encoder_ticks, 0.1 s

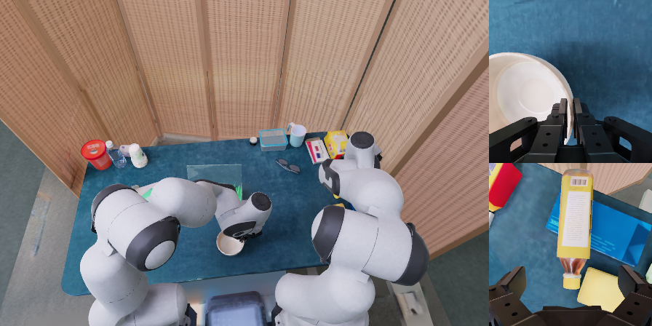R joints -23 -2 -1 -138 -19 151 5, 495 -495 225, 19 -26 -95, -85 -52 -3, 85. L joints 9 11 -54 -147 25 143 -118, 288 -44 77, -2 16 -99, 11 -98 -17, 5. Camera -126 -22 1228, 57 -2 -82, -2 -100 2
1782,2022,2035,483,1831,3761,2102,85,2147,2175,1437,376,2336,3677,702,5

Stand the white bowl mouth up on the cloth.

1777,2041,2035,509,1778,3755,2170,85,2116,2214,1472,393,2394,3668,662,0
